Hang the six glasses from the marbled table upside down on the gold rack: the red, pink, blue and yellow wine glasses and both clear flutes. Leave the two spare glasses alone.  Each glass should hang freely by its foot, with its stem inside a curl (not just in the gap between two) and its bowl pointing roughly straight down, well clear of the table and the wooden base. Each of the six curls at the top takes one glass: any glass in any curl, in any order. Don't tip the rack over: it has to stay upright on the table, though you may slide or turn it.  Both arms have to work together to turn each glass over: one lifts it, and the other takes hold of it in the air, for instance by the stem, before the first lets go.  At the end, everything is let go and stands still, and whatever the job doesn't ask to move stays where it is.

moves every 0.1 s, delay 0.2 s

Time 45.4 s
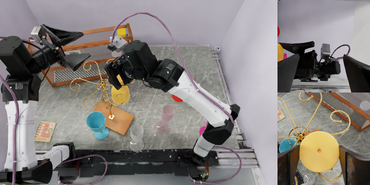C559 R476646358432549554563502578075 L454611363570500572499400502089

R527495495500503502490
R529501499499504500490
R529504501499505499490
R528503508499506499490
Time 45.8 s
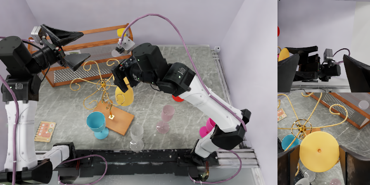C559 R482643354430547555563503578075 L454611363570500572499400502089

R526502512499507500490
R516499517500506501490
R508498520500505501490
R496497516501502501490
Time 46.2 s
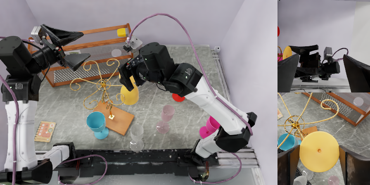C559 R488643356433547558567503575075 L454611363570500572499400502089

R486496512501500502490
R486504506
R490509502
R495510499501498502490
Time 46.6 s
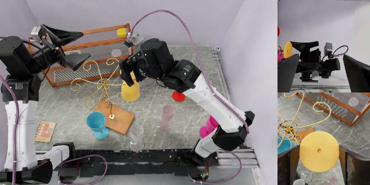C559 R488643361435547561569503572075 L454611363570500572499400502089

R497508497
R500502496501498502490
R502497496502498503490
R503499496503498502490
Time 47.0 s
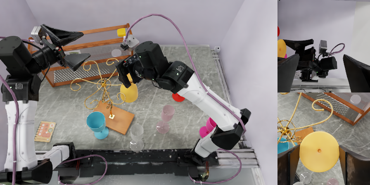C559 R486648362436549560569502572075 L454611363570500572499400502089

R504503496502498501490
R504503497503498501490
R503501497502498501490
R503501497
